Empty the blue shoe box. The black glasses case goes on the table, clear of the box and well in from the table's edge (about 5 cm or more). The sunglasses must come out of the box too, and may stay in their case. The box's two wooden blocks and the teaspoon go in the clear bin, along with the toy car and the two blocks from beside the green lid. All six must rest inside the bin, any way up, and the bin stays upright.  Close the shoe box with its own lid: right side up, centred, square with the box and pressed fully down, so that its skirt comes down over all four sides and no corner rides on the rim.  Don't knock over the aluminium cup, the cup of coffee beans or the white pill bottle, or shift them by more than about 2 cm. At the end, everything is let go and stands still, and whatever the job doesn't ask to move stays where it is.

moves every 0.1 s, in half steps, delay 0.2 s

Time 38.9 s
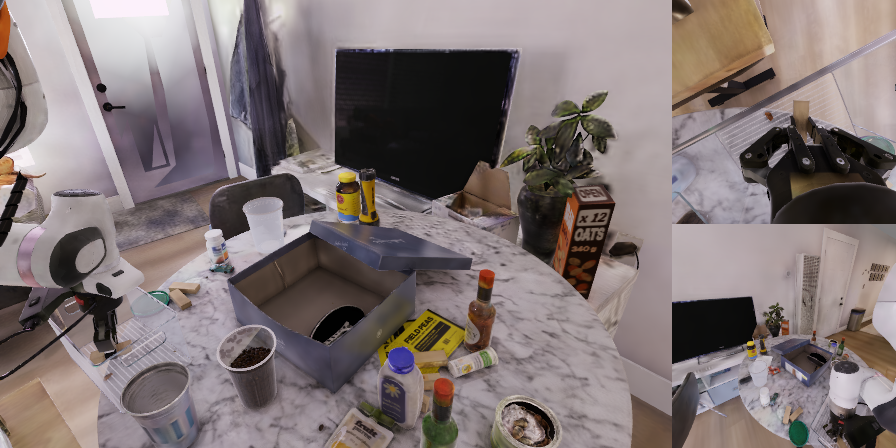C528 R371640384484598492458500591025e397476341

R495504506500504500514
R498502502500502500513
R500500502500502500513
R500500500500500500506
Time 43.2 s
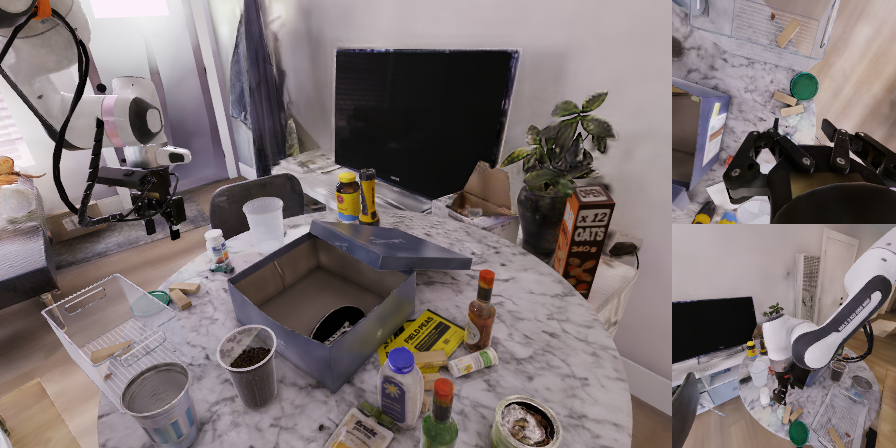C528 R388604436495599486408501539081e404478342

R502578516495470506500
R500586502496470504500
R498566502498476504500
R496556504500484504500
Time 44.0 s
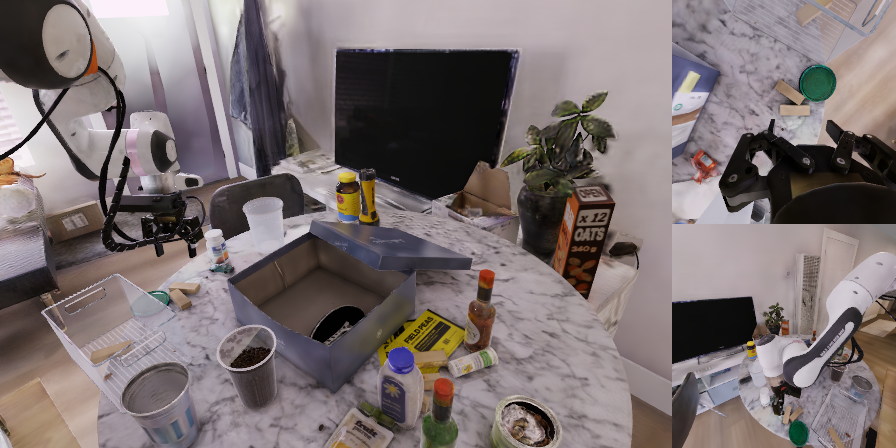C528 R389622439498598482402501519088e405491352

R497528506
R497524506
R499522506
R499520506
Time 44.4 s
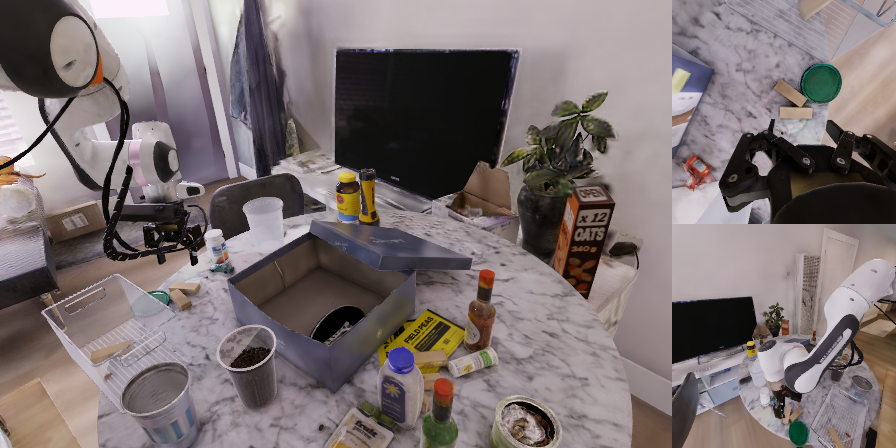C528 R389627439498598482402501518088e405493353

R499520506
R499516506
R499510508
R499506508
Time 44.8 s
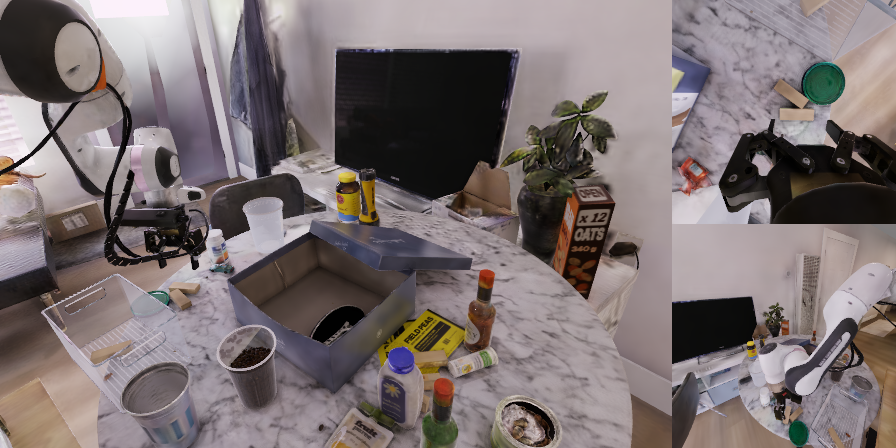C528 R389630438498598482402501518088e406495354

R499502508
R499502508
R499502508
R499502508
R499502506
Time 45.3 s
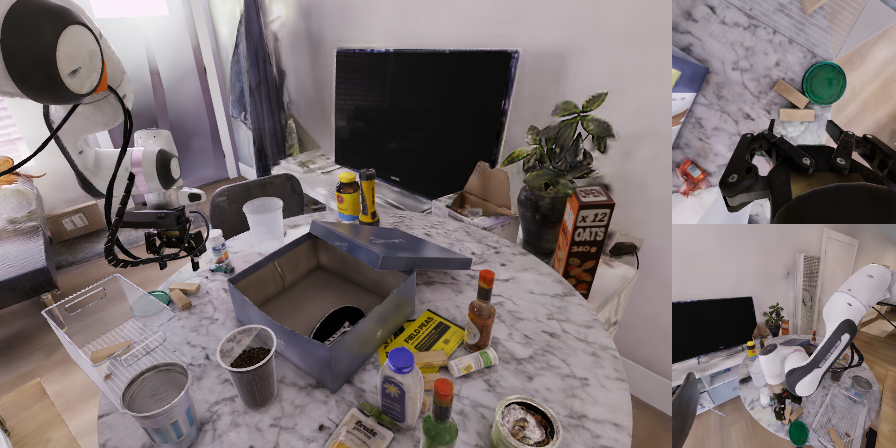C528 R389630438498598482402501518088e406495354

R498502504
hold
hold
hold
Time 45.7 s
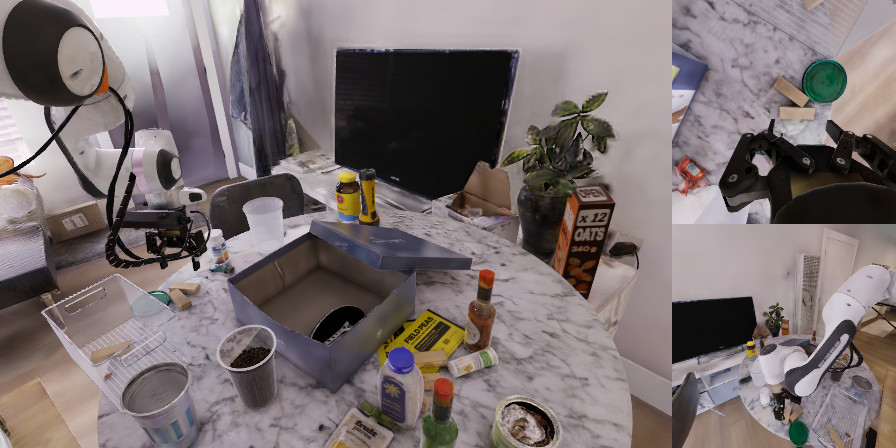C528 R389631439498598483401501517088e406496355

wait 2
R498520496500504502500
R499538492500508502500
R497550490500510502500
R497546490500510502500
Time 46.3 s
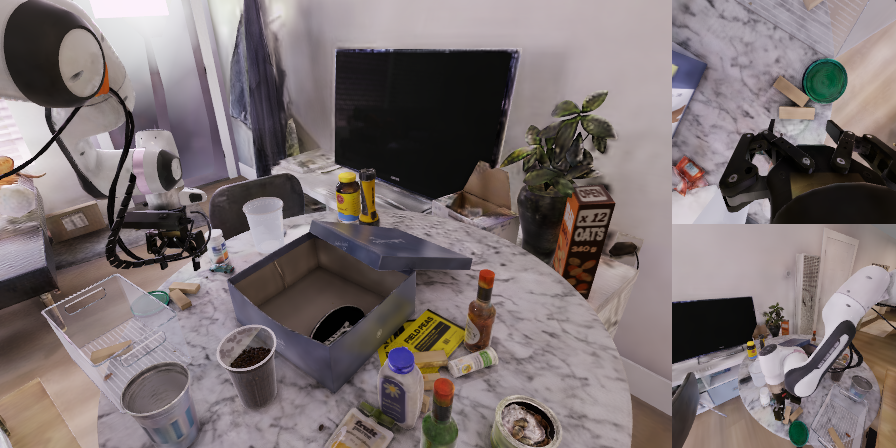C528 R389632439498599483401501517088e406496355

R495538491500510500500
R495530493500508500500
R492522495500508500500
R494516497500508500500
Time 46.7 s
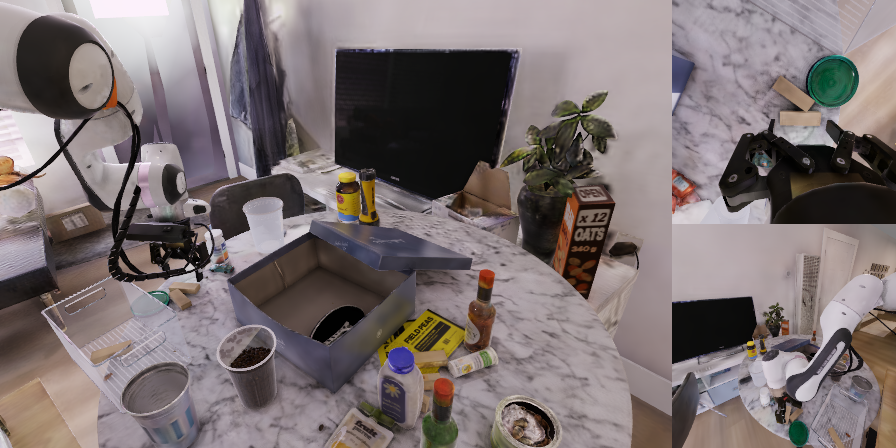C528 R389639438496598483402500518088e406500357

R494516497500508498500
R496516498498508498500
R494518497498508498500
R494518497500508498500
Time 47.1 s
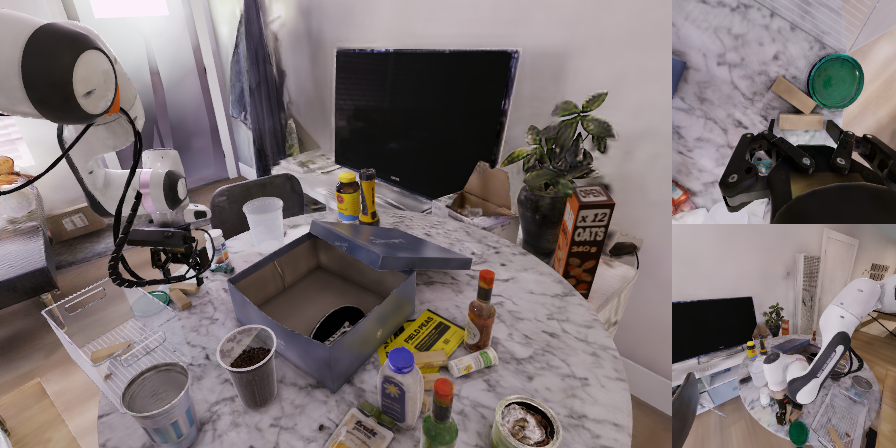C528 R389642438496598483402499518088e406501357

R496514498500508500500
R498508498500508500500
R498502500500508498500
R498500500500508498500
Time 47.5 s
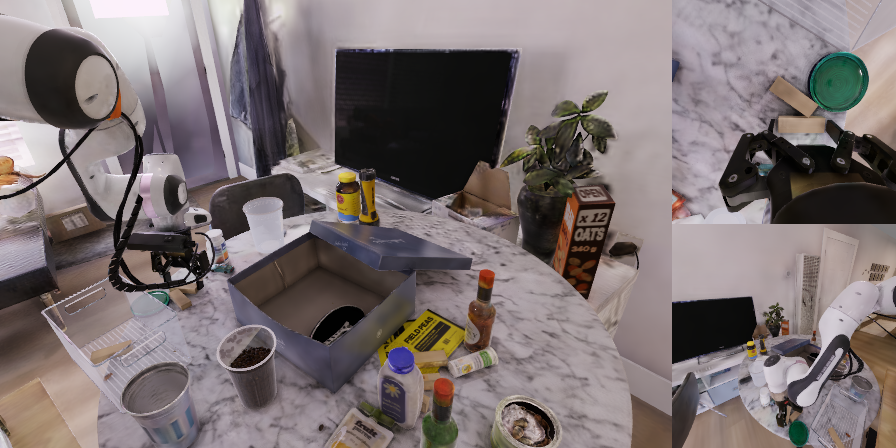C528 R389644437496598483402499519088e406503358

R496498500500508498500
hold
hold
hold
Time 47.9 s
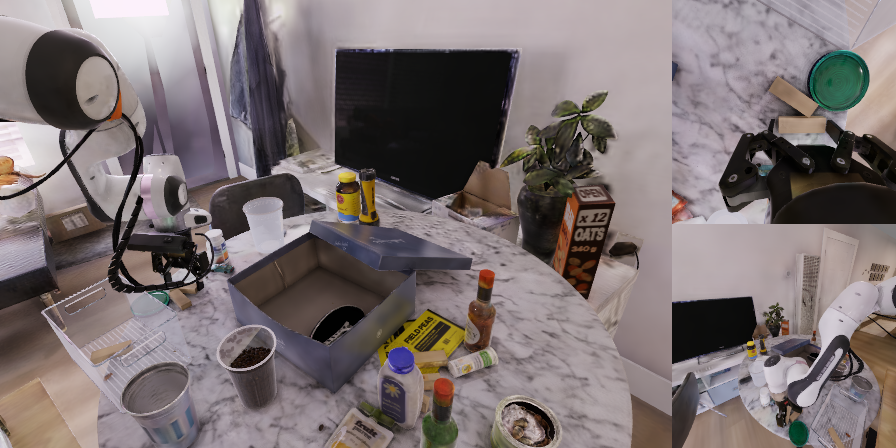C528 R389644437496599483402500521088e406503358

hold
hold
hold
hold
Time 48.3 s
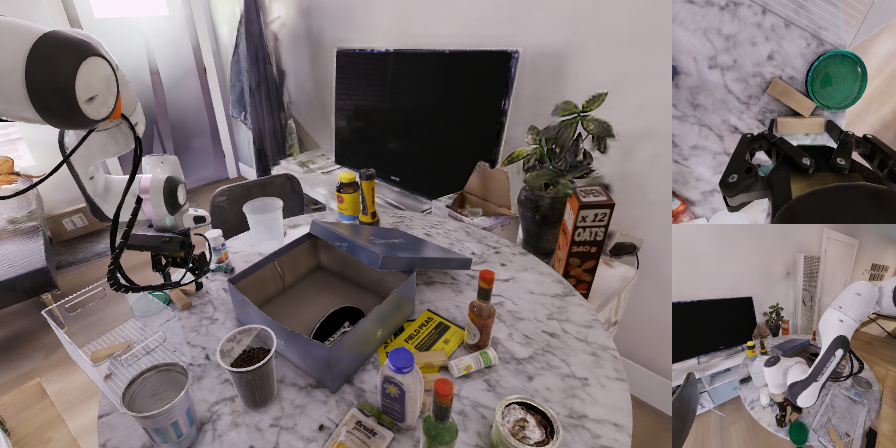C528 R388644437496599483403500523088e405503358

R502500498500498500460
R502500498500498500460
R502500498500498500460
R502500498500498500460
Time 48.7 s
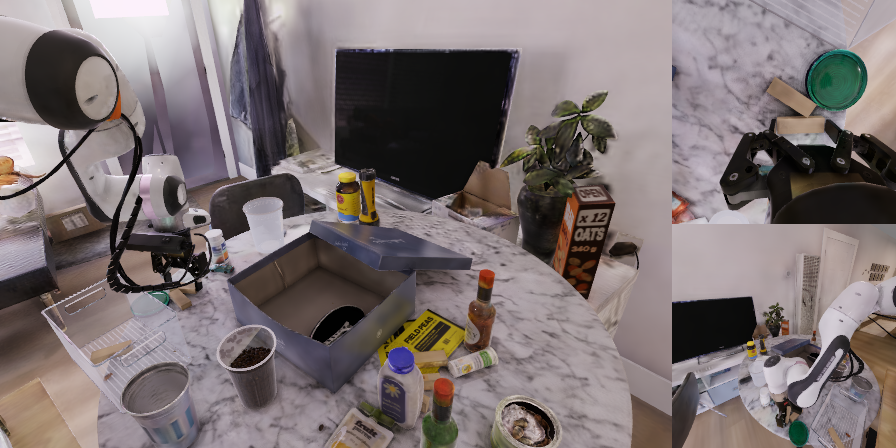C528 R388644437496599483403500523080e405503358

R502500498500498500460
R502500498500498500460
hold
hold
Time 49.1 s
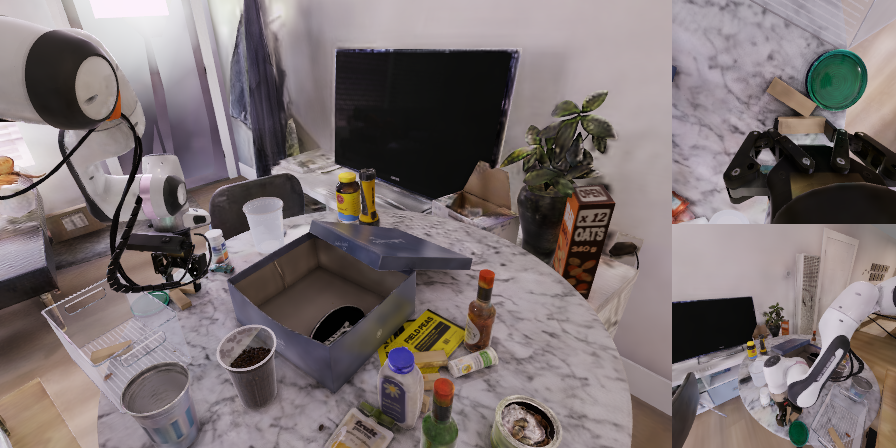C528 R388644437496599483403500522075e405502358

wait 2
R502460504
R503422510
R505384515
R505356511
R503340506494504503490
R500334500491508505490
R494332481489514507490
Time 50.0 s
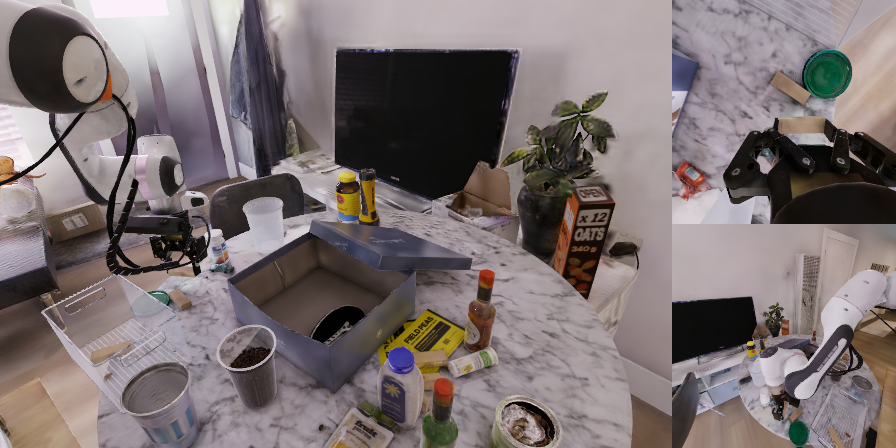C528 R390631442498599485402501522075e405496355

R489332467489516509490
R482372438489518509490
R477412411489518509490
R473446389489518507490
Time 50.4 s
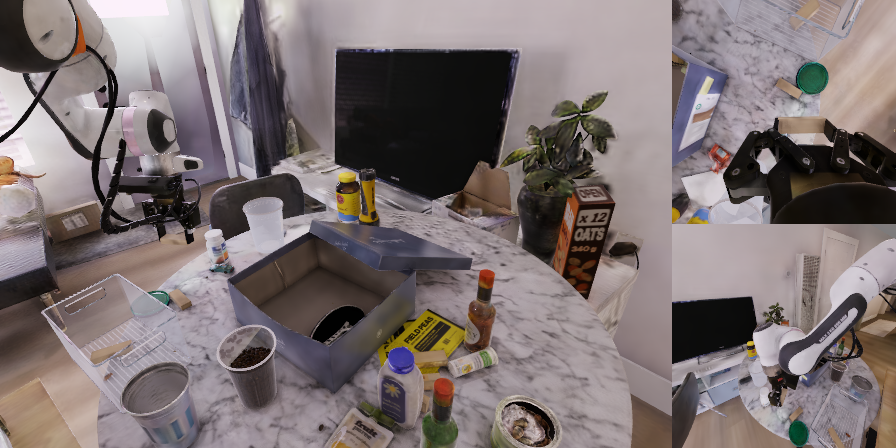C528 R390606441496598483404501528075e404484347

R476470401491514507490
R474478401493514505490
R472484403495516506490
R469486396497518506490
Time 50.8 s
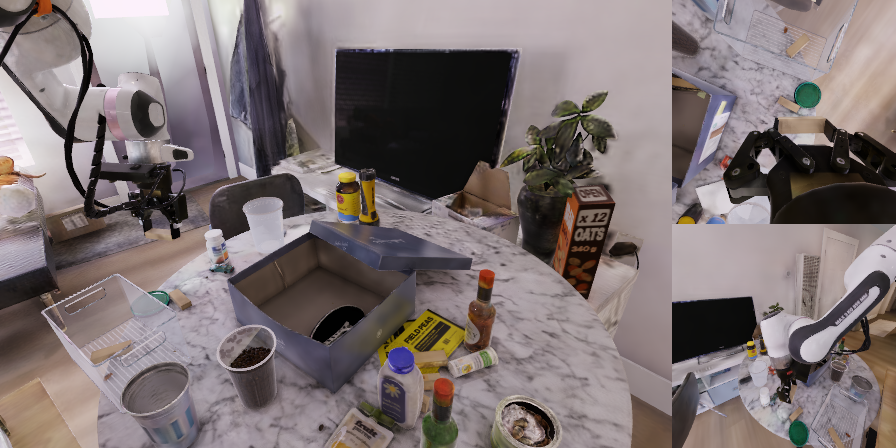C528 R388601430494597479405501532075e404476341

R473486417499516506490
R475482415500516504490
R475480411500516504490
R472480403498518504490
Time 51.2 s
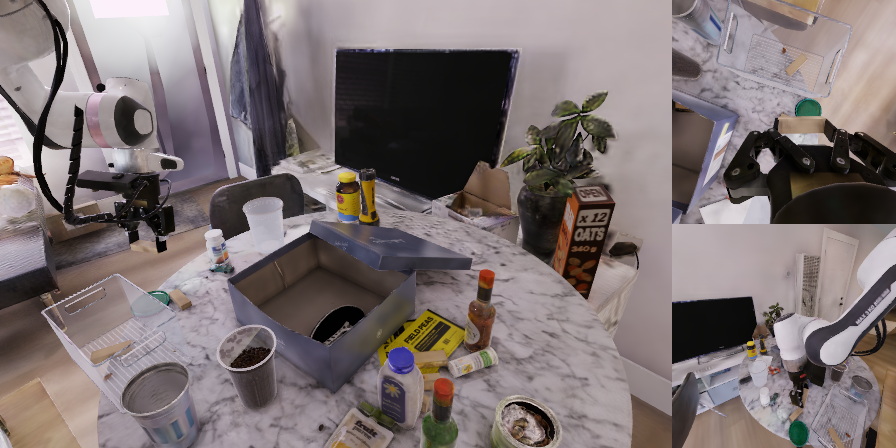C528 R385602417491597476407500537075e402470333

R478480421500514504490
R478478419500516502490
R477478417500516504490
R474480407500518504490
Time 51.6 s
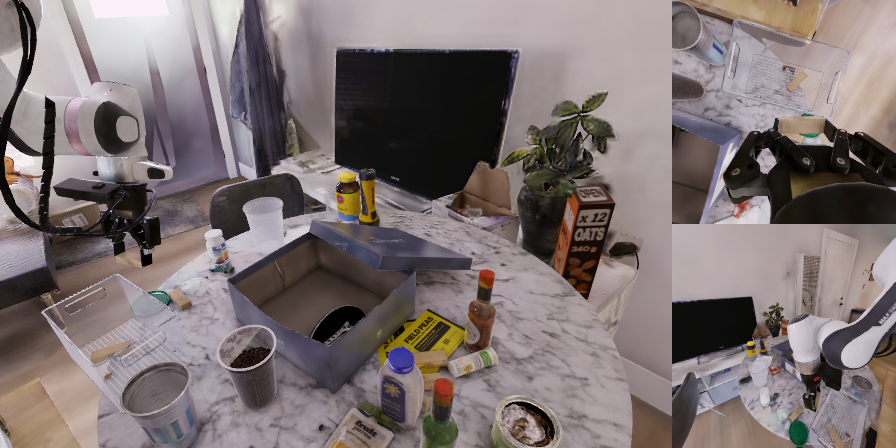C528 R383602406489596475408500540075e401465328

R477480427502514502490
R480480423502514502490
R478480419502514502490
R475482409500516504490
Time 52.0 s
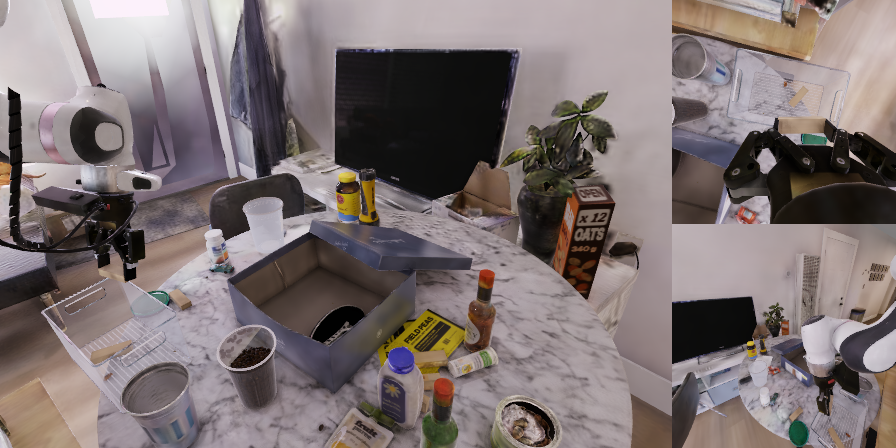C528 R381602394487596473410500545075e398461321

R481482430502512502490
R483498432502514502490
R483512434502516502490
R479526429500518504490
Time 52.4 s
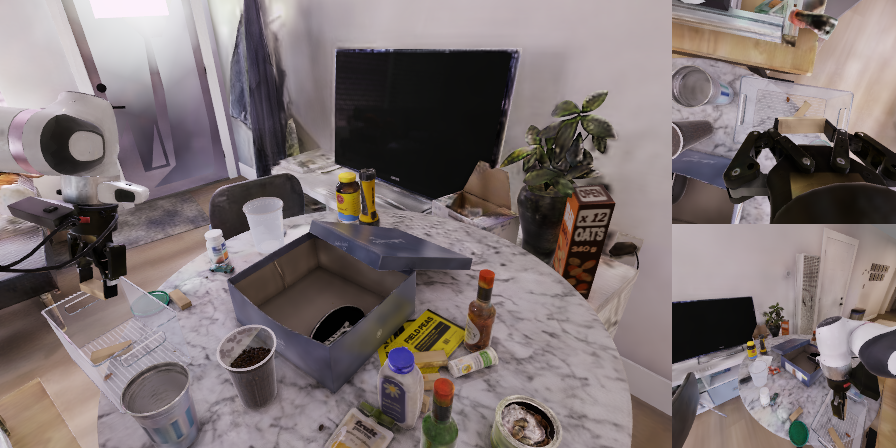C528 R378602382485595472413501549075e394457314

R483548448500518504490
R487564472500516504490
R489578493500518504490
R487564505497516506490
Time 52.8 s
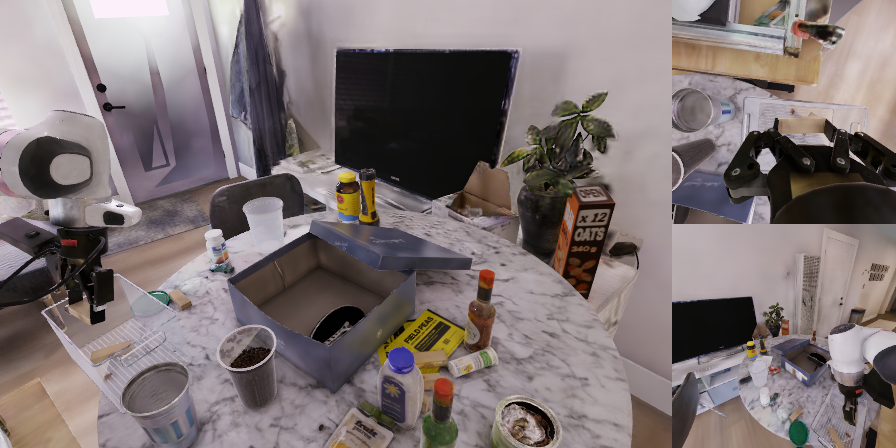C528 R377608372483595472416501554075e394457312

R489572511497512506490
R494580515498510504490
R496574520500508502490
R494576521498506502490
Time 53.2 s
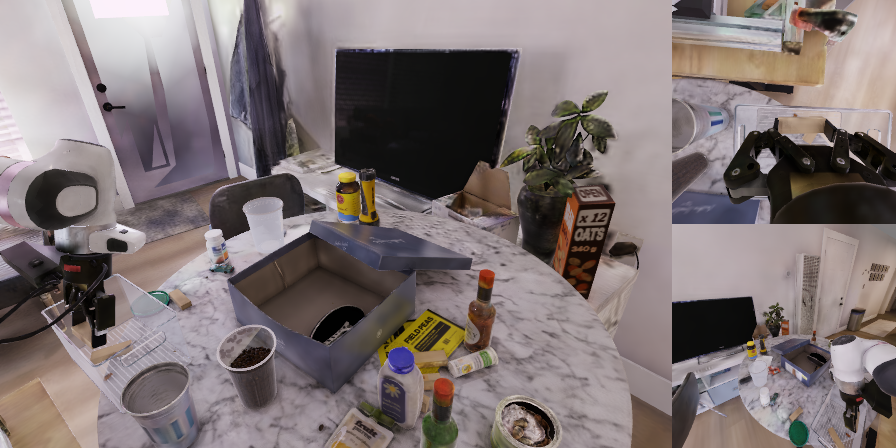C528 R376618369481594473419500558075e397460320

R492570523
R489564525
R490556523
R490542523
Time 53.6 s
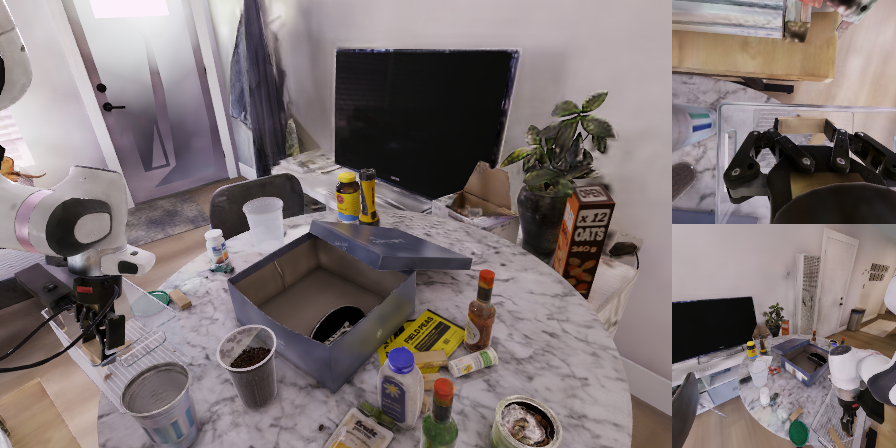C528 R377630369479594472419500559075e402467330

R492534523
R494528523
R496526522
R496526520
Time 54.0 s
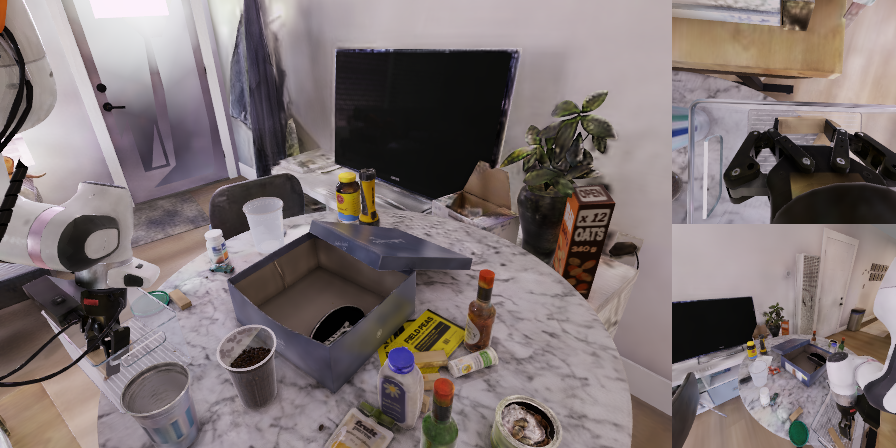C528 R376635369479594472419499559075e404471335

R496526520
R494524519
R494522519
R496516520
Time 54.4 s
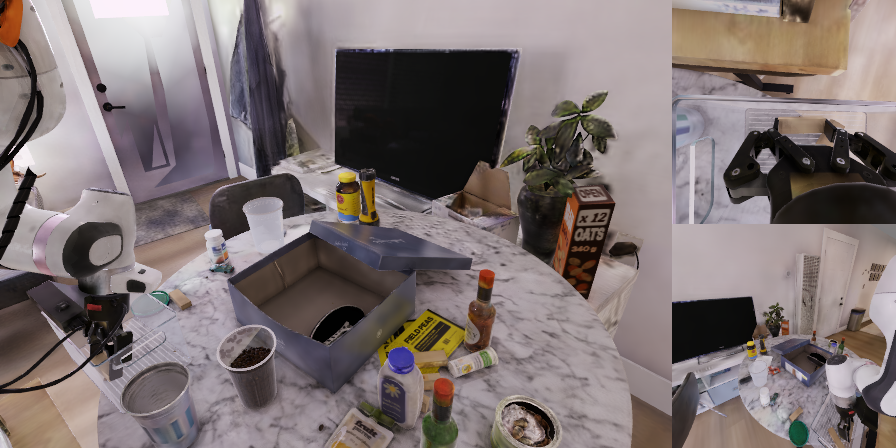C528 R376638369479594472419499559075e404473337

R496510520
R496506520
R496504520
R496504518
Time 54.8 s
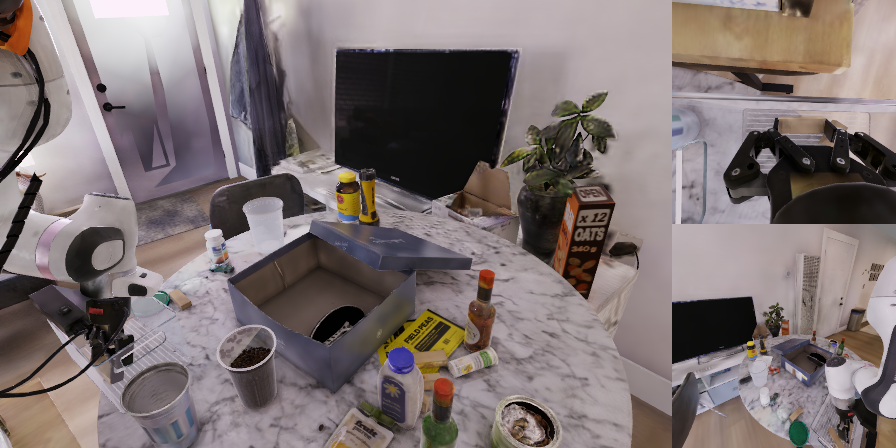C528 R376640369478594472419499559075e405475339

R497504514
R499504508500502498514
R500502504500502498512
R502500500500502500512
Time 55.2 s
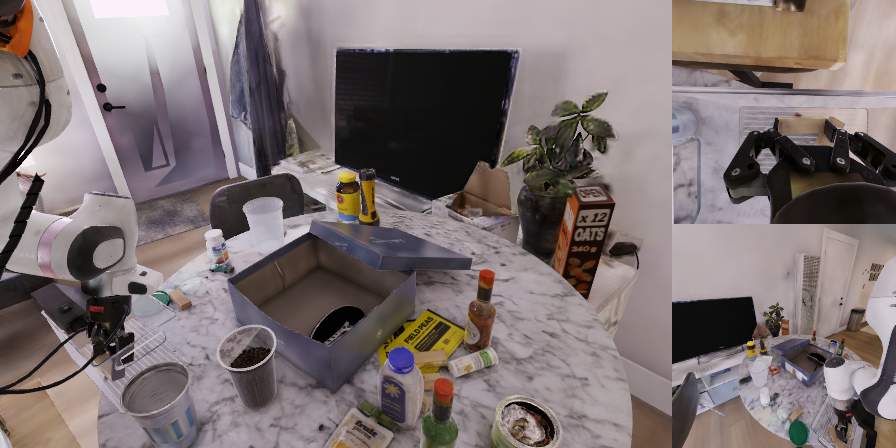C528 R375640372479594473420500560075e404475340

R500500500500500500506
hold
hold
hold
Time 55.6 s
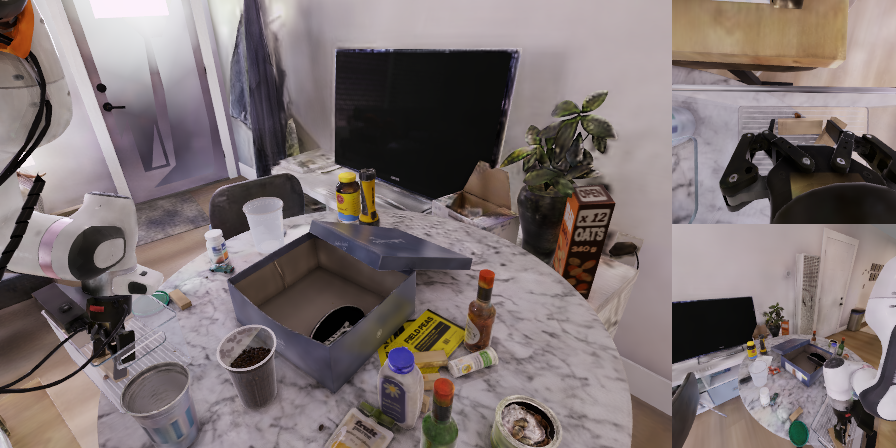C528 R375640372479594473420500560087e404475339

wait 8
R504460502
R505420507
R507380509
R509350507
R508332501498504502500
R505328490496504504500
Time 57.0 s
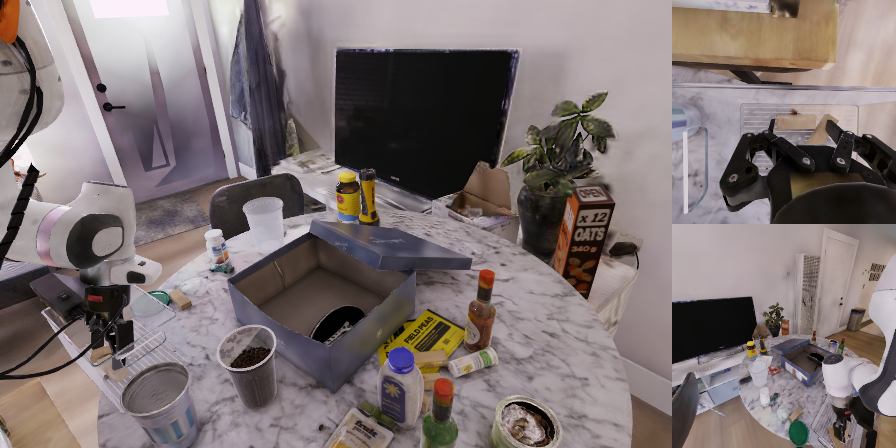C528 R375634374479594473420500560087e403471335

R513344511495504506500
R522364539495504508500
R534408562495504508500
R536444576495504510500
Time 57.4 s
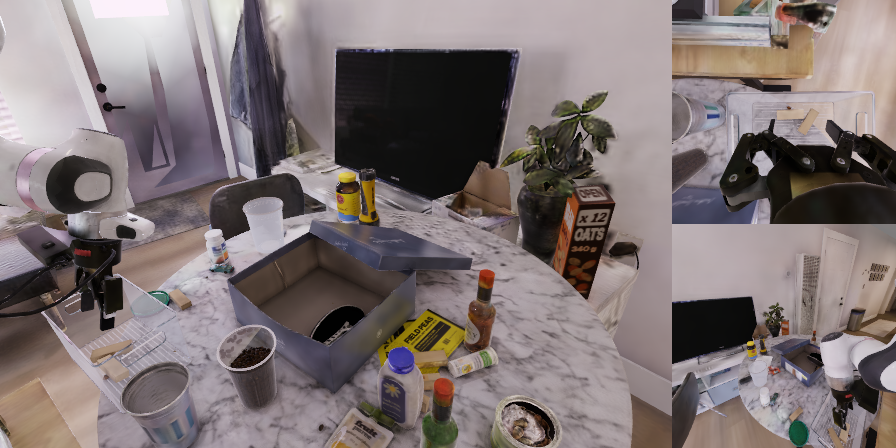C528 R377612378479593471422502562087e398461321

R540474583495504512500
R532492562495502510500
R531502566493500509500
R531506572493500509500
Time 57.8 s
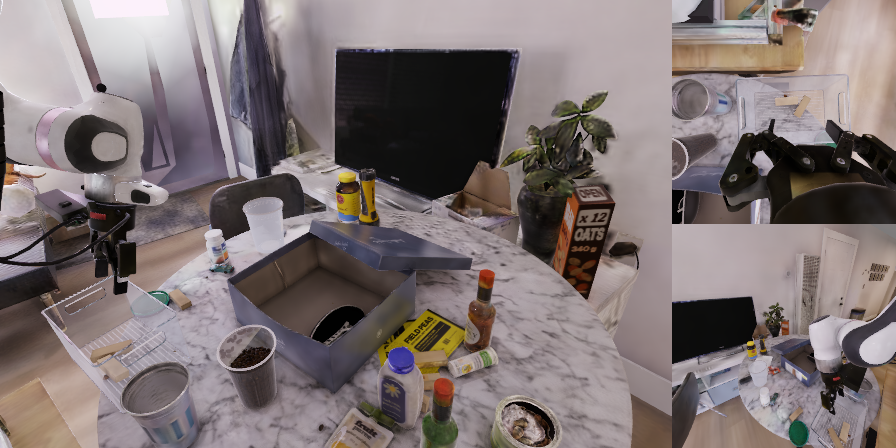C528 R382602388477593472424501565087e399460318

R533502584493500509500
R525502569493500509500
R526502573493502507500
R528502577493502507500
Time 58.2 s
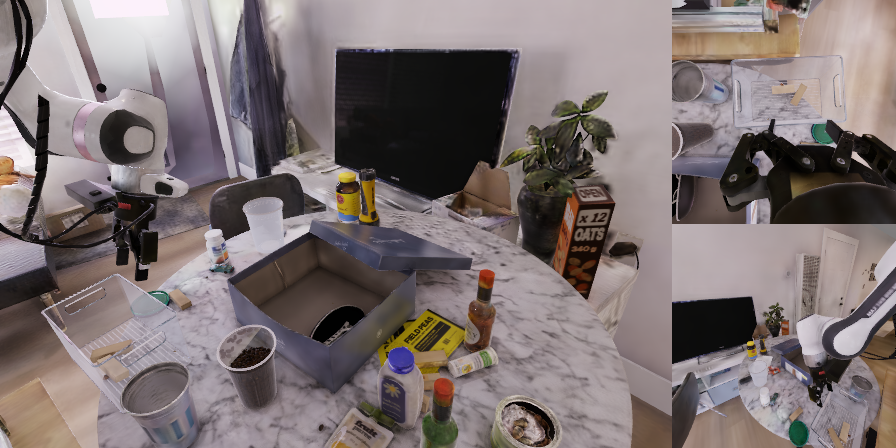C528 R388602399475592471424500565087e404465326

R533500588493504507500
R527500569493504507500
R526502573493504507500
R528502577491504505500
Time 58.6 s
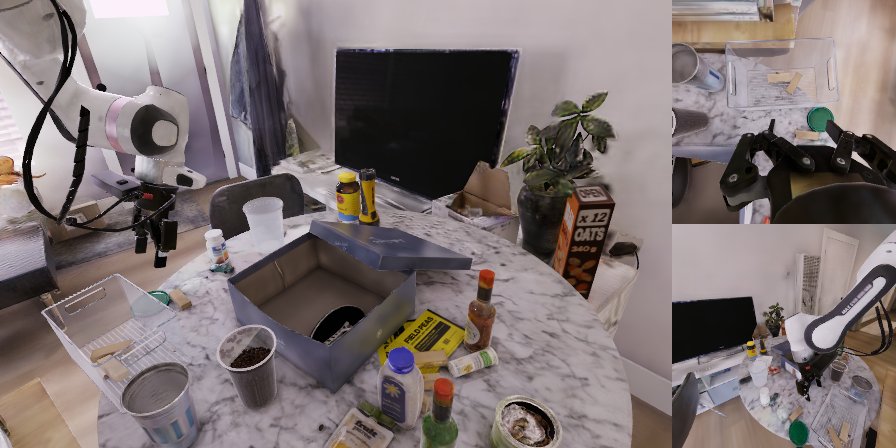C528 R392602409473592470425499566087e407469332

R533502588491504505500
R525502573493504505500
R524506577493504505500
R524508581493504505500
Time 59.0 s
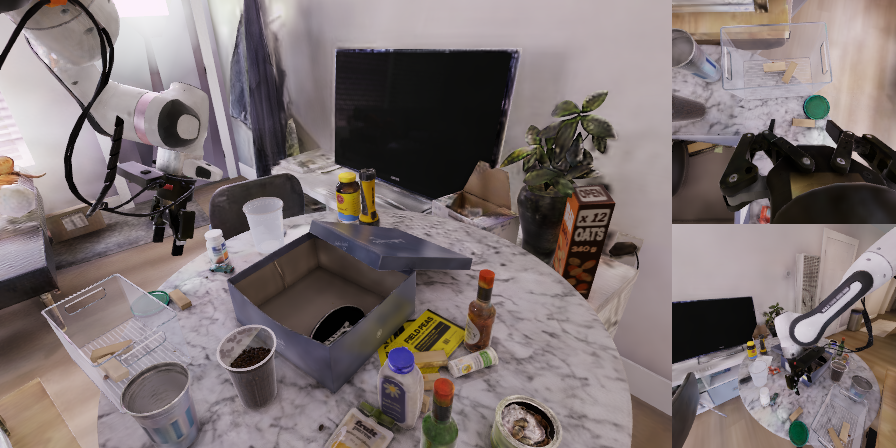C528 R397602419471591469426499567087e411476338

R529506591491502505500
R522506575494502503500
R511534566491504505500
R502560555491506507500
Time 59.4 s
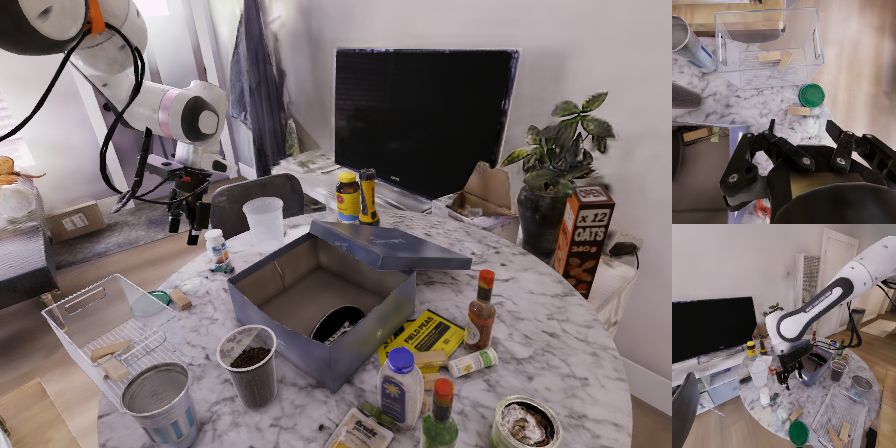C528 R401602429469590468427499568087e413484345

R497564544491506507500
R486576521491504505500
R476580499493504505500
R469578485494502503500
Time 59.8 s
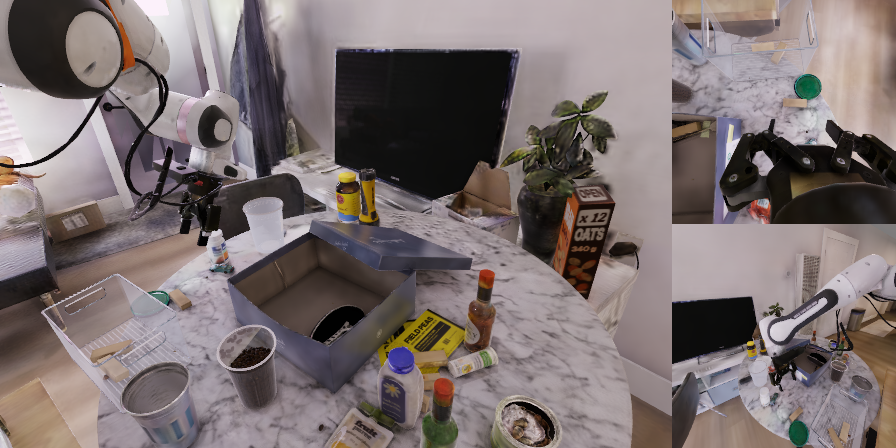C528 R402611436466588466429499570087e415495352

R473560487
R475552487
R479544486
R482540484
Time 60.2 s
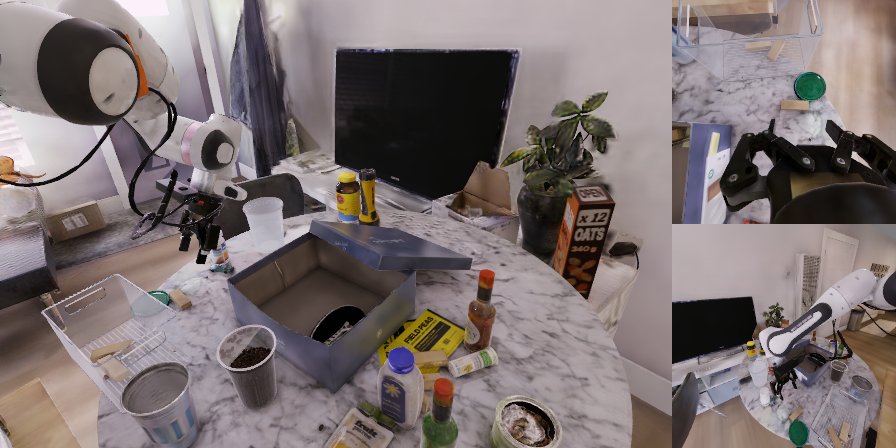C528 R399620434465586464429500570087e415501355

R486536484
R487530487
R489526489
R489522489
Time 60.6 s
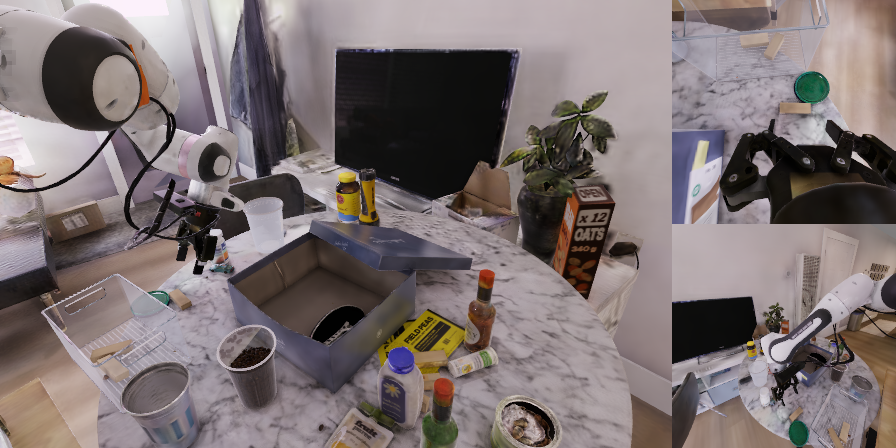C528 R396627432465586464429500570087e415503355

R491520491
R491520491
R491520491
R493516493
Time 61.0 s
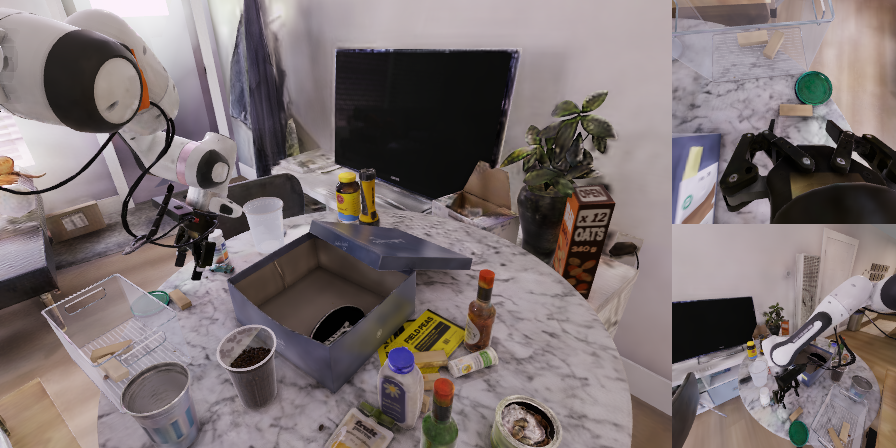C528 R395629431465586464429500570087e415503356

R495512493
R496508496
R498504498
R498504498
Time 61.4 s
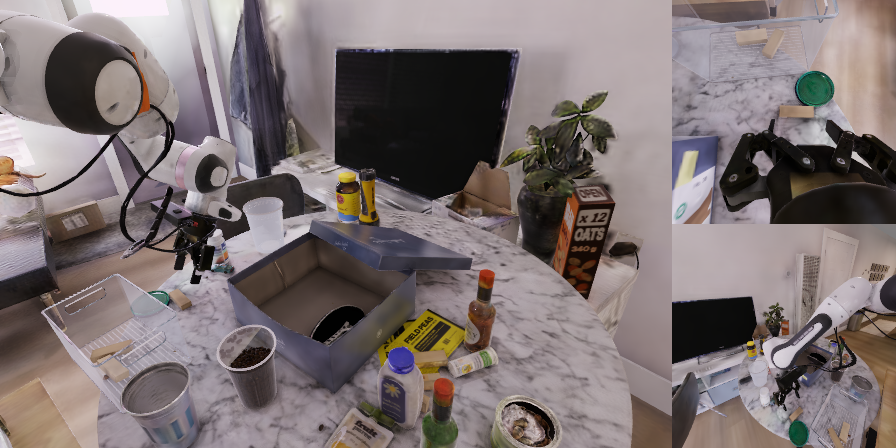C528 R394631430465586464429500570087e415504356

R498504498
R496502498
R496500498
hold
R498496500
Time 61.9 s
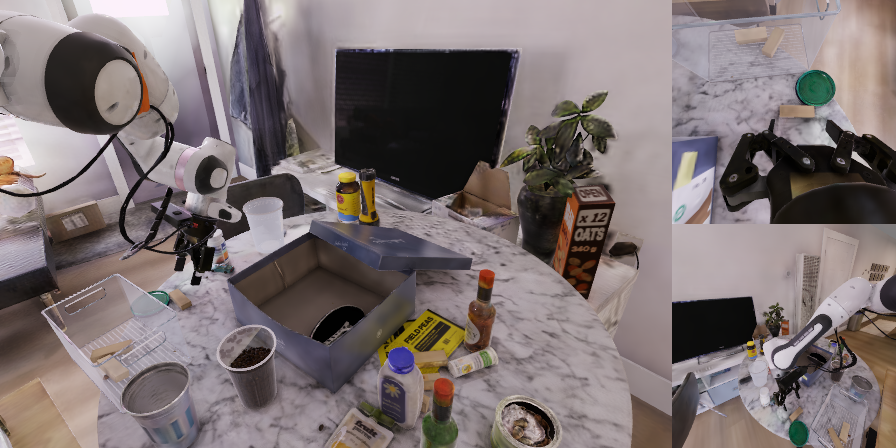C528 R394632430465587464429500570087e414504356

R498496500
R498496500
R498496500
R498496500
R493514493
R487530489
R484542484
R485540486
R485538490
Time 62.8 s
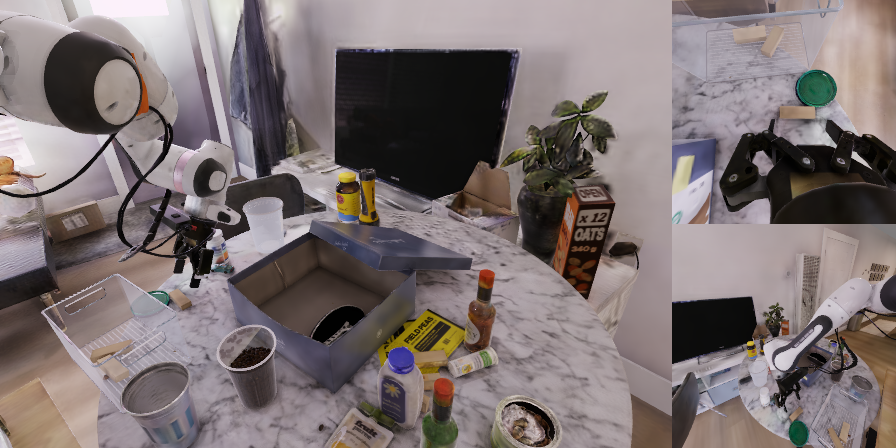C528 R393634429465587464429501571087e414504356

R486536495
R488532497
R490526499
R490526499
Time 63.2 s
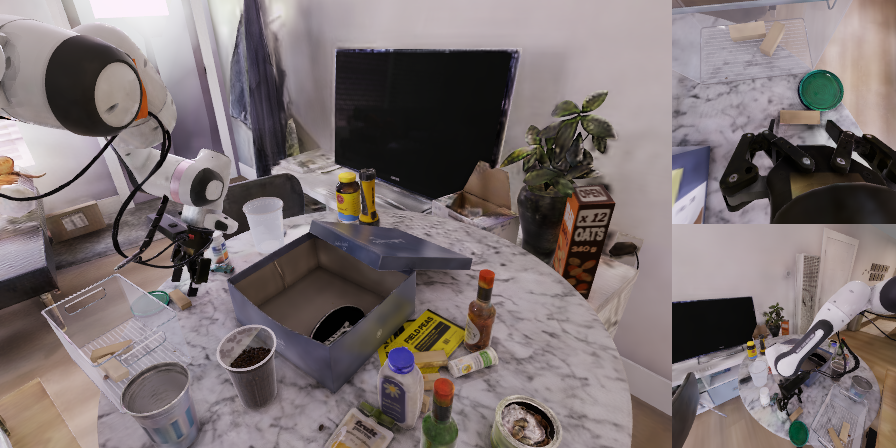C528 R392638427466587464429501570087e414505357

R490526499
R488526499
R488526499
R490522499
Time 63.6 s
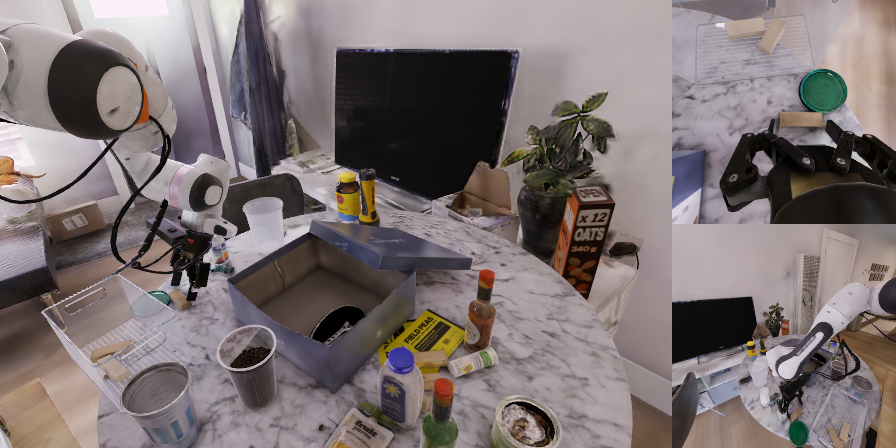C528 R391640426466587464429501571087e414505357

R492518501
R494514503
R496510504
R495510506
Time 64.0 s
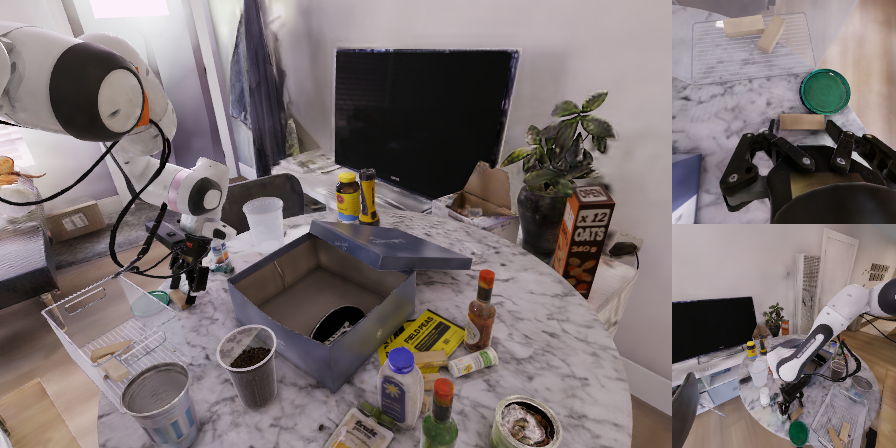C528 R390642425466587464429501571087e413506357

R495510506
R495510506
R495508506
R497504506
R497502508
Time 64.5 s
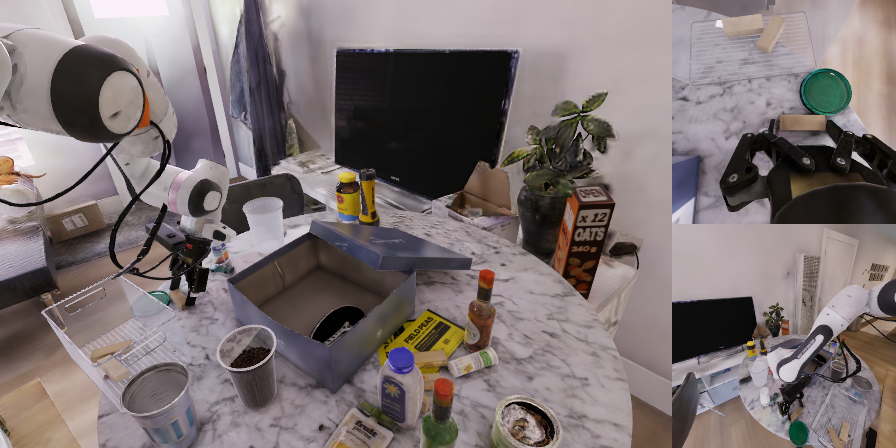C528 R390643425465587464429501571087e413507357

R499500506
R500498504
hold
hold
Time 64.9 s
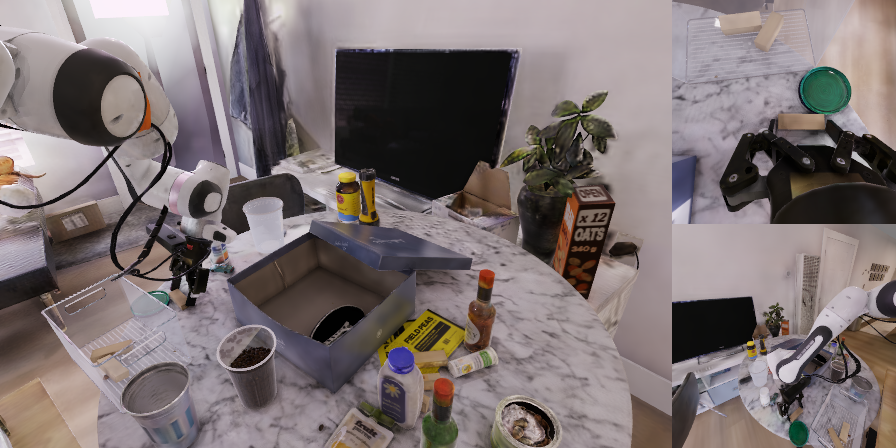C528 R390643426465587465429500571087e413508358

hold
R498498496
R498498496
R498498496
R498498498
R498498498
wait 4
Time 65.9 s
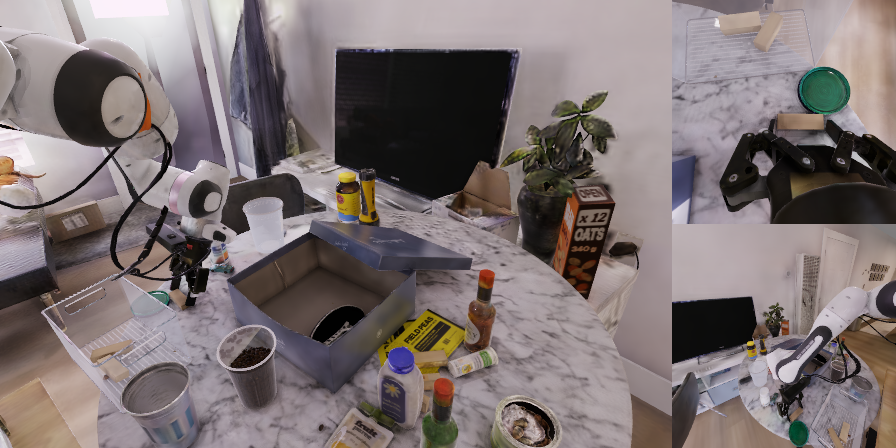C528 R389643426465587464429500571087e413508358

hold
R502498500500500500460
R502500500500500500460
R502500500500500500460
R500500498500500500460
R500500498500500500460
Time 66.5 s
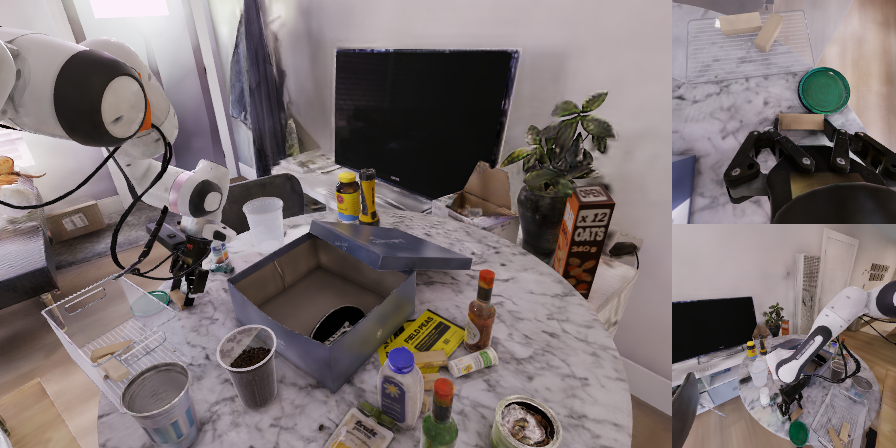C528 R389643426465587464429500571075e413508358

R500500498500500500460
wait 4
R507464509
R516428518
R523392527
R527366529
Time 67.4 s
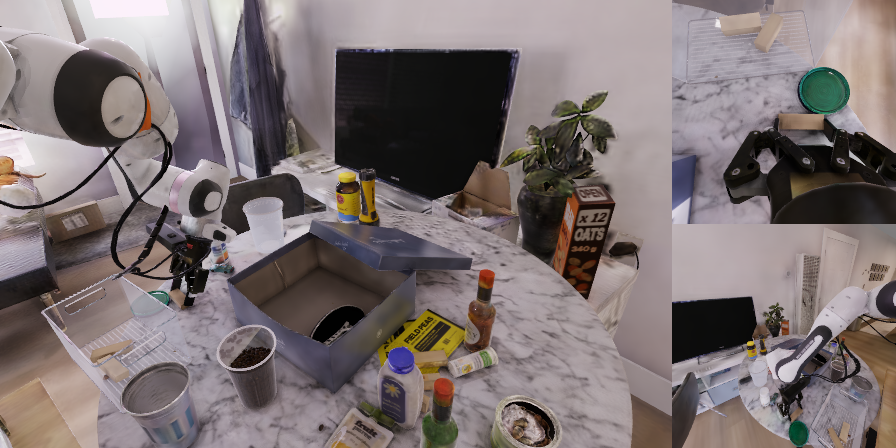C528 R390642426465586464429501571075e413507357

R527350527504500498490
R528346523504500496490
R525344511509498493490
R522342500511496489490
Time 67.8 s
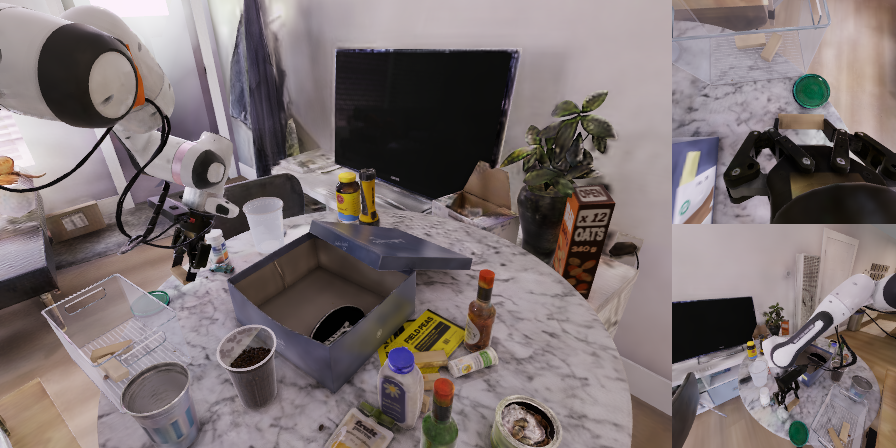C528 R394623432465587465429499570075e413499354

R508374463511494487490
R494408427511494487490
R487438398509494487490
R480466387511496487490
